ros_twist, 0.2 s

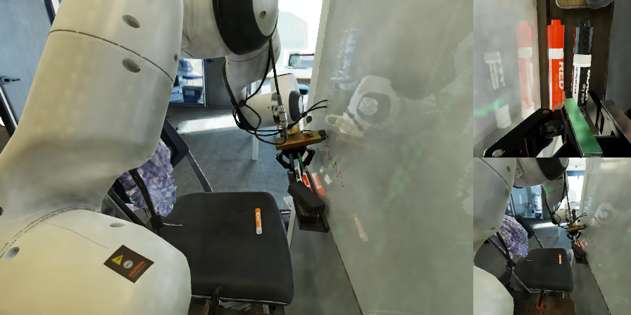R 630 -294 155, 1 -26 -97, -4 97 -26, 17. Camera -119 -180 583, 88 13 -45, 15 -99 1

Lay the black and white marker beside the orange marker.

twist: {linear: {x: -0.019, y: 0.128, z: 0.083}, angular: {x: 0.23, y: -0.21, z: -1.10}}
gripper: {position: 0.000}
